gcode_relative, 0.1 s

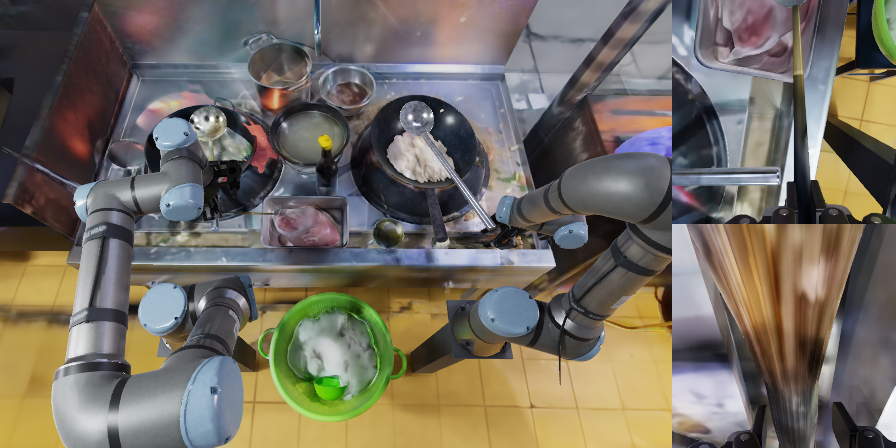R 299 -486 29, -7 54 -84, -99 4 11, 49. L 258 314 275, -3 -2 -100, -98 -17 3, 12. Camera -220 12 1202, 43 -1 -90, 0 -100 1

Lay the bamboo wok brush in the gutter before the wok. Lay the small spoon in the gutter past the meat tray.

T1 G91 G1 X1.2 Y-9.4 Z19.4 A-0.3 B-0.2 C-0.1 S48.7
T2 G91 G1 X2.0 Y22.0 Z-7.9 A-0.9 B-0.2 C-4.9 S0.5
